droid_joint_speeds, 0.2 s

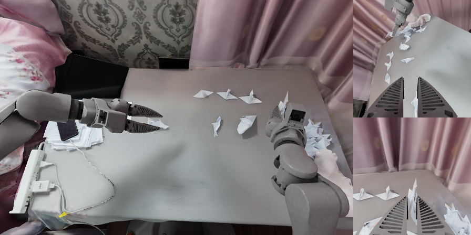R joints -56 -6 5 -130 16 -66 -27, 593 -372 119, 79 -34 -51, -32 -94 13, 21. L joints 18 61 40 -97 -13 -13 -59, 526 77 149, 18 -77 -62, -84 20 -50, 34. Camera 236 -21 716, 48 5 -88, 3 -100 -4

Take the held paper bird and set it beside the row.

[-0.33, -0.63, -0.11, -0.23, 0.24, 0.18, 0.33, 0.83, -0.01, 0.00, 0.02, 0.00, 0.00, 0.00, 0.00, 0.70]
